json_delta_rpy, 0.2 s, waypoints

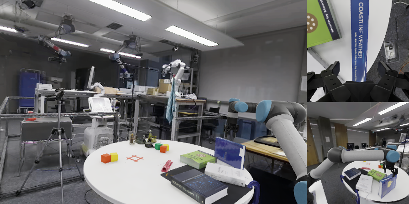R 688 -480 216, 0 0 -100, -27 -96 0, 75. Camera 74 917 530, 74 -67 -6, -66 -75 7

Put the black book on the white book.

{"arm": {"position": {"x": 0.6, "y": 0.1, "z": 0.7}, "rotation": {"roll": -0.1, "pitch": -0.1, "yaw": 0.0}}}
